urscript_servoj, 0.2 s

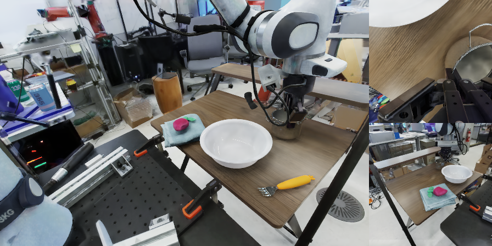R joints -1 48 -9 -91 9 138 34, 682 -112 69, -1 -1 -100, 74 67 -1, 3. Camera 180 -333 420, 42 73 -53, 81 -57 -15
servoj([-0.0188, 0.8410, -0.1629, -1.5801, 0.1538, 2.4151, 0.5955])
rq_move(246)

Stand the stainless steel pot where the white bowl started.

servoj([-0.0246, 0.8695, -0.1588, -1.5485, 0.1679, 2.4157, 0.6114])
rq_move(255)
